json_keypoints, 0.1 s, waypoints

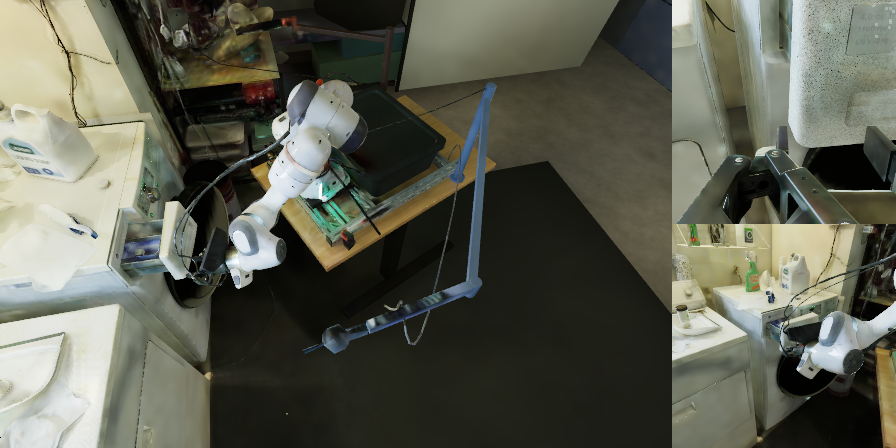R 546 140 -93, 71 -57 -41, -63 -78 0, 60. Camera 497 911 965, -33 -50 -80, -83 56 0
{"arm": {"points": [460.3, 208.5, -43.8, 570.6, 170.8, -93.0, 520.7, 108.9, -92.9]}}

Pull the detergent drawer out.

{"arm": {"points": [451.7, 207.4, -42.9, 561.7, 169.7, -92.5, 511.6, 107.8, -92.6]}}
